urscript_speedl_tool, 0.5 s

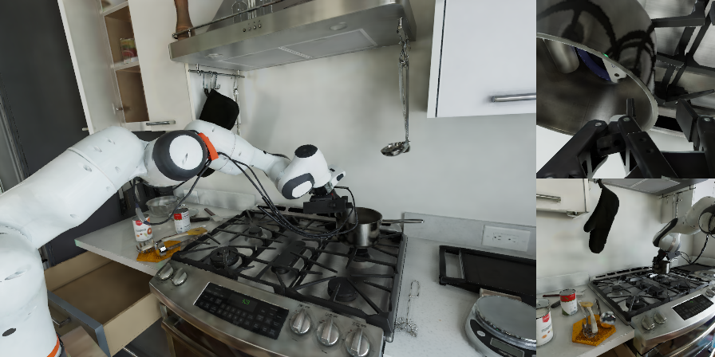R 232 396 954, 37 81 46, -89 16 42, 43. Camera 546, -2 24 97, 100 7 0

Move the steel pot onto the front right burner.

speedl(in_tool([0.000, 0.000, 0.021, 0.00, 0.00, 0.00]), a=5)
rq_move(133)
